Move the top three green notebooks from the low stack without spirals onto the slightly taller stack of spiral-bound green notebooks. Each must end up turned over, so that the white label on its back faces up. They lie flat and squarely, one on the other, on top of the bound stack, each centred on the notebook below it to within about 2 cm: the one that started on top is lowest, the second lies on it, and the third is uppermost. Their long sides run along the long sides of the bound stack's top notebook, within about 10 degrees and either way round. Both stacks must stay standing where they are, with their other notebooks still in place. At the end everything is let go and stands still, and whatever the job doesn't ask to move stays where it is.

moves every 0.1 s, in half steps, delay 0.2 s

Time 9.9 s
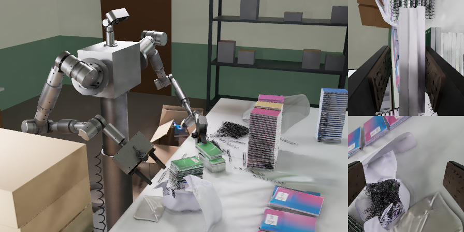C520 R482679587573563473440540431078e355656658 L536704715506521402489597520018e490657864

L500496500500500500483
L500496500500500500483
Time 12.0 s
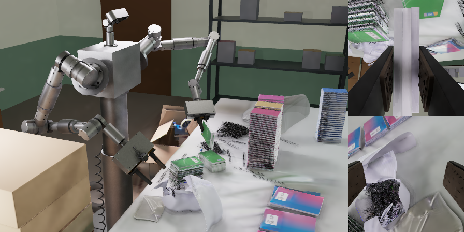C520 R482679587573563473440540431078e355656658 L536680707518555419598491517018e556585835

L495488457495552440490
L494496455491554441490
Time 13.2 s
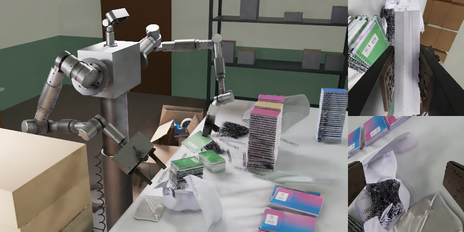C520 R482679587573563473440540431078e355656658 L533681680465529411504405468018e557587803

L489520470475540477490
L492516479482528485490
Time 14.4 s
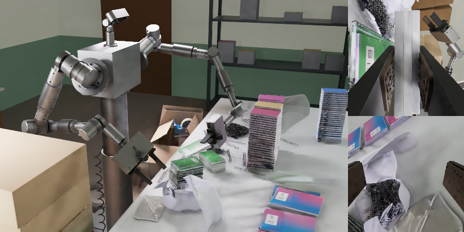C520 R482679587573563473440540431078e355656658 L531686673443521420480403489018e551600786

L493528492
L493526492
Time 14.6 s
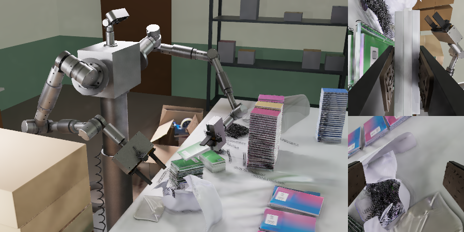C520 R482679587573563473440540431078e355656658 L530690672443521420480403488018e550603784

L494514496
L497504499
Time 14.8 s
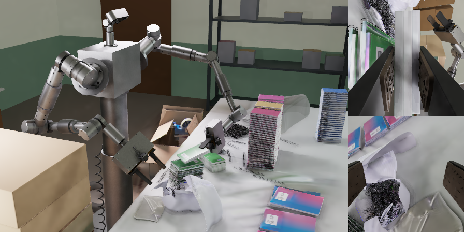C520 R482679587573563473440540431078e355656658 L530692671443521420480403488018e549605783

hold
hold
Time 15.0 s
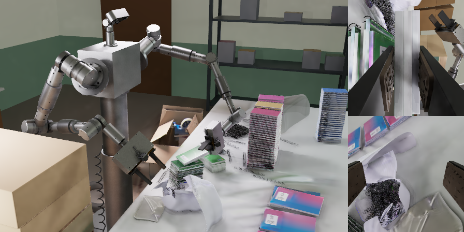C520 R482679587573563473440540431078e355656658 L529693671443521420480403488018e548607783

hold
L500500500500498500540
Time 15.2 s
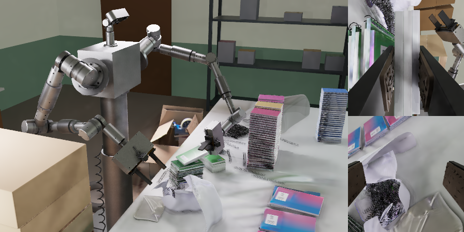C520 R482679587573563473440540431078e355656658 L529693671443521420480403488018e548607783

L500502500500498500540
L500504500500500500540
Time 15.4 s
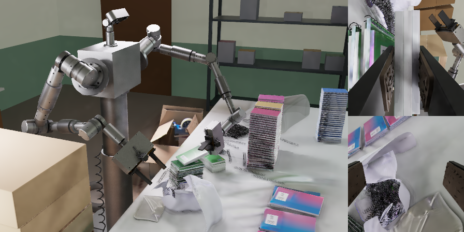C520 R482679587573563473440540431078e355656658 L529693671444521420481403488030e548607783

L500506500500500500524
L500508500500500500511
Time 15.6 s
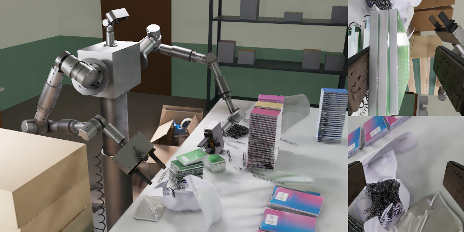C520 R482679587573563473440540431078e355656658 L530693671444521420480403488067e548607783

L498510501
L498508501
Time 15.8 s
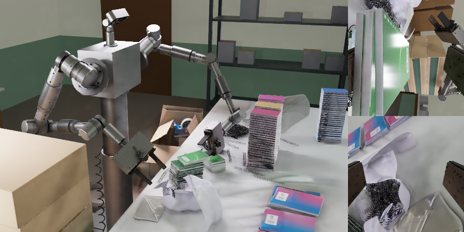C520 R482679587573563473440540431078e355656658 L530694671444521420480403489078e548607783

L500506500
L510504503
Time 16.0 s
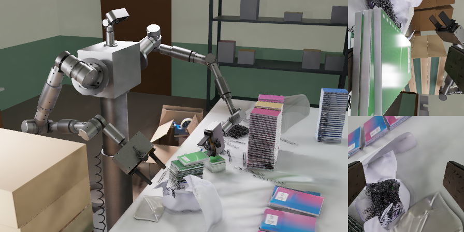C520 R482679587573563473440540431078e355656658 L529695671443521420480403489078e548608782

L518504508
L531502514
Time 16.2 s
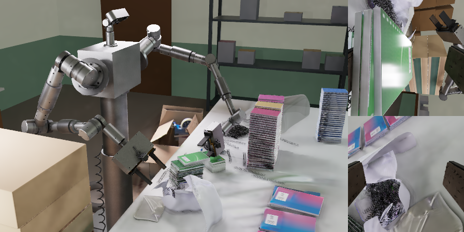C520 R482679587573563473440540431078e355656658 L530695671443521420480403489078e548609782

L543502518
L532494512
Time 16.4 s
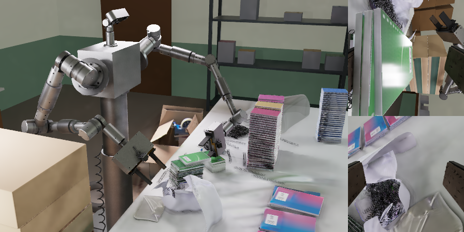C520 R482679587573563473440540431078e355656658 L533695672443521420480403489078e547609783

L518484508
L510478503
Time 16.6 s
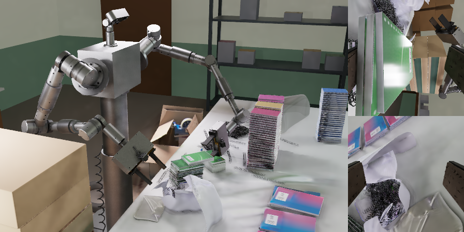C520 R482679587573563473440540431078e355656658 L537695674443521420480403489078e548609783

L504476501
L500486500
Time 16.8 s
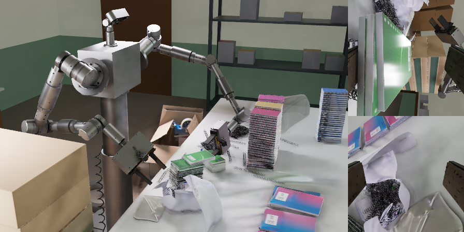C520 R482679587573563473440540431078e355656658 L538693675443521420480403489078e549608784

L502496499
hold
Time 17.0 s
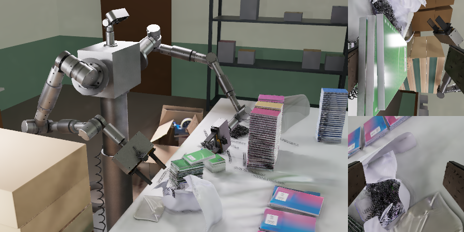C520 R482679587573563473440540431078e355656658 L538691675443521420480403489078e549606785

hold
hold
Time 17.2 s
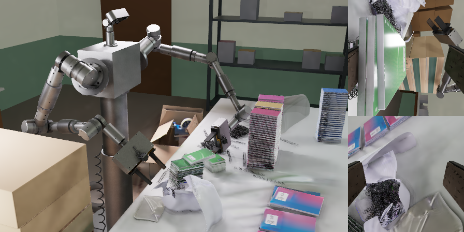C520 R482679587573563473440540431078e355656658 L538691675443521420480403489078e549606785

hold
L490502497
L483502494
L474504488
L469504484
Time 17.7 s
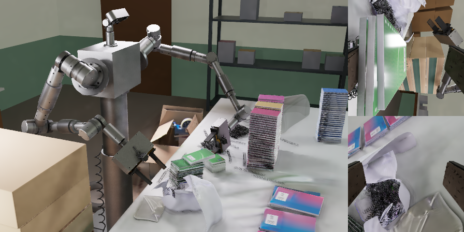C520 R482679587573563473440540431078e355656658 L536691674444521420481403488078e549606784

L471506485
L476508487
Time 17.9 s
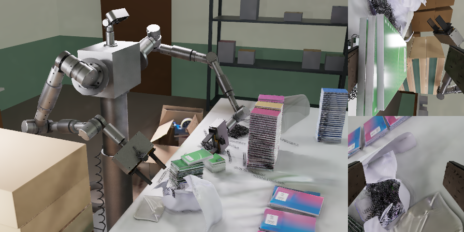C520 R482679587573563473440540431078e355656658 L533692673444521420480403488078e549606784

L485514493
L492518496
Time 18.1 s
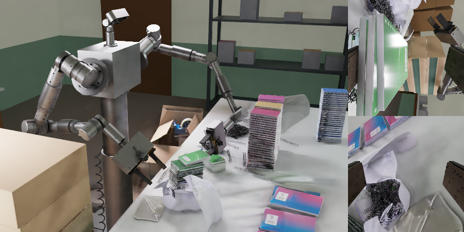C520 R482679587573563473440540431078e355656658 L531693671444521420480403488078e549606783

L497518499
L500514500
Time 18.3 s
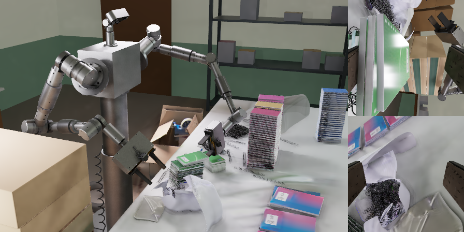C520 R482679587573563473440540431078e355656658 L530694670444521420480403488078e548608782

L508506504
L512502509
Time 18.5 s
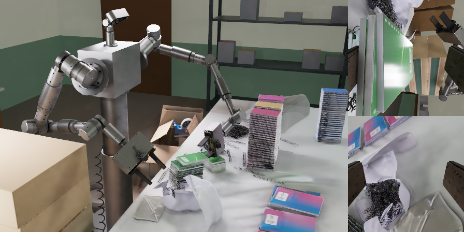C520 R482679587573563473440540431078e355656658 L530695670444521420480403489078e547609782

L519500512
L526500512
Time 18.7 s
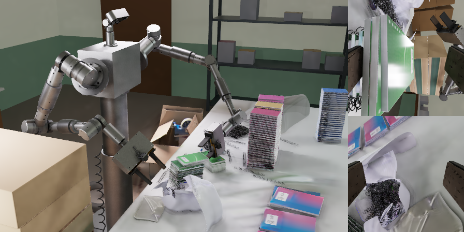C520 R482679587573563473440540431078e355656658 L531695671443521420480403489078e547609782

L521502510
L514502508
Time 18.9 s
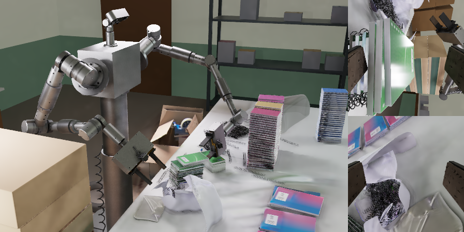C520 R482679587573563473440540431078e355656658 L533695672443521420480403489078e547610782

L508500505
hold
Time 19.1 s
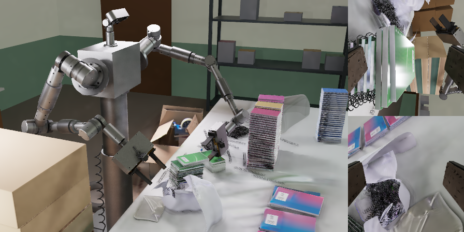C520 R482679587573563473440540431078e355656658 L535695673443521420480403489078e547610783

hold
hold
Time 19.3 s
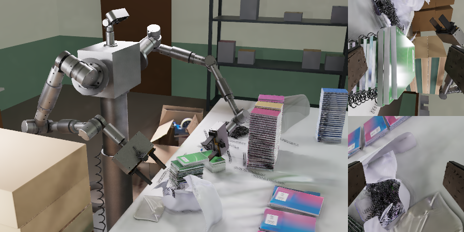C520 R482679587573563473440540431078e355656658 L535695673444521420480403489078e547610783

hold
L502494499
L502486499
L503480497
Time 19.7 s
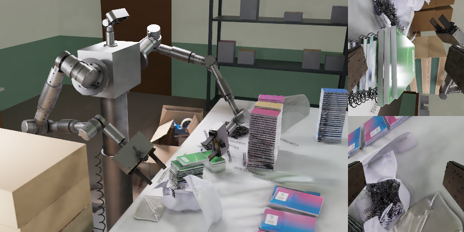C520 R482679587573563473440540431078e355656658 L535695673444521420480403489078e548610783

L503478497
L492486495
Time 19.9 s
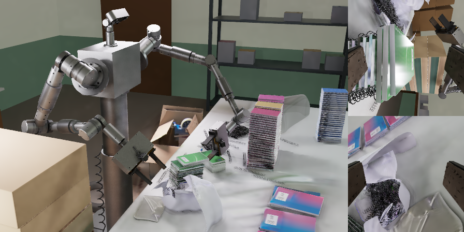C520 R482679587573563473440540431078e355656658 L535694673443521420480403489078e548608783

L483494489
L476498485
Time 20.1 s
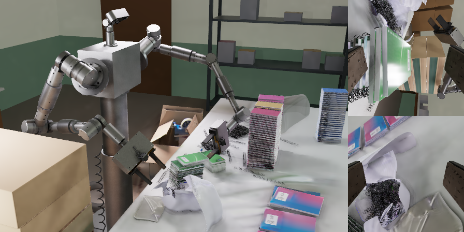C520 R482679587573563473440540431078e355656658 L535692673444521420480403488078e549607784

L473498484
L476498487
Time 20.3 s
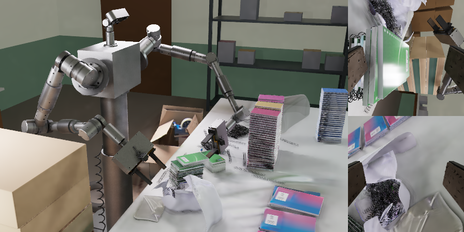C520 R482679587573563473440540431078e355656658 L533692672444521420481403488078e549606783

L481500490
L490500495
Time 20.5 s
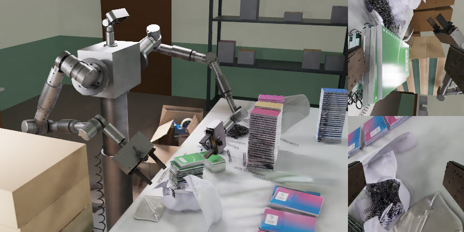C520 R482679587573563473440540431078e355656658 L530692670444521420481403488078e549606783

hold
hold
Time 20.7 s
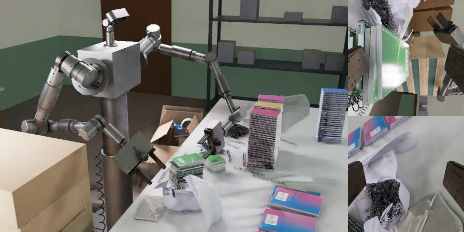C520 R482679587573563473440540431078e355656658 L529692669444521420481403488078e548606782

hold
L511496507
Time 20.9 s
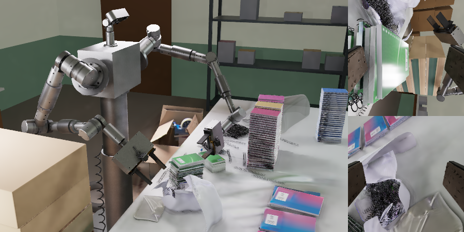C520 R482679587573563473440540431078e355656658 L529692669444521420481403488078e549605782

L524492513
L537474525
L545458537
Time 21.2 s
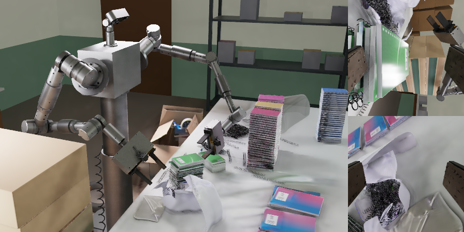C520 R482679587573563473440540431078e355656658 L531691671444521420480403489078e549604783

L542440544
L536428551
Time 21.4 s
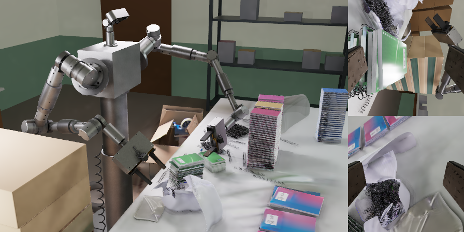C520 R482679587573563473440540431078e355656658 L536687674444521420480403489078e551601786

L529444538
L519464523
